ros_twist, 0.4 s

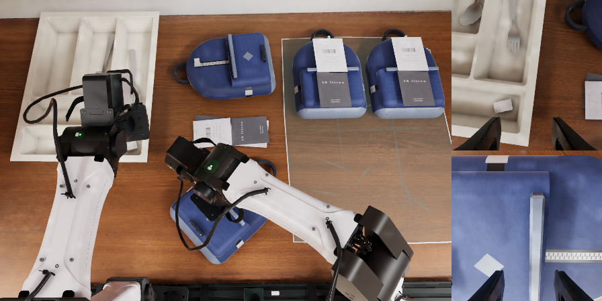R 216 88 106, 2 3 -100, 72 -69 -1, 37. L 362 281 194, 55 9 -83, 17 -99 0, 37. Camera 59 55 896, 32 3 -95, 5 -100 -2

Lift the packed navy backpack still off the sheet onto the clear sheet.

right_twist: {linear: {x: -0.001, y: 0.001, z: 0.000}, angular: {x: 0.01, y: 0.00, z: 0.02}}
right_gripper: {position: 0.038}
left_twist: {linear: {x: 0.000, y: 0.000, z: 0.000}, angular: {x: 0.00, y: 0.00, z: 0.00}}
left_gripper: {position: 0.037}
